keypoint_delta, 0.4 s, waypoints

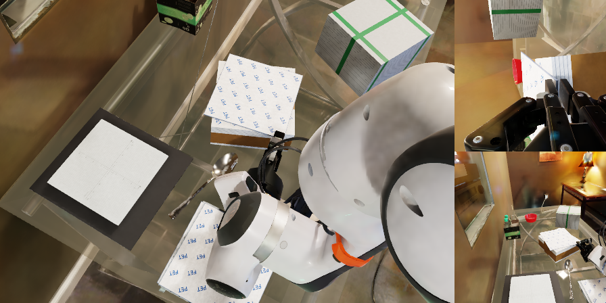R 149 717 392, 34 25 91, -10 97 -23, 11. Camera 801, 5 89 45, 100 -6 0

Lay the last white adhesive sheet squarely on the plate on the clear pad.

R500499501502496500501505498
